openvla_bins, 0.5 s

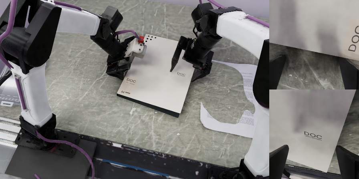R 174 -62 768, -22 40 89, 90 43 3, 81. L -36 -87 832, 59 48 66, -19 87 -46, 90. Camera 712, 0 -47 -88

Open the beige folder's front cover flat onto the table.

121 109 101 150 80 154 227 128 128 128 128 128 128 253
